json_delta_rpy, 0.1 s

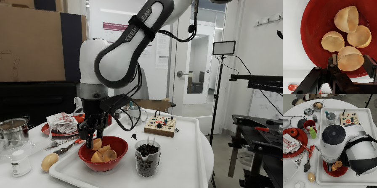R 674 145 71, 3 2 -100, -7 100 1, 44. Camera 350 484 336, 39 -90 -19, -91 -41 2

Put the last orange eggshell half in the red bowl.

{"arm": {"grip": 0.05}}
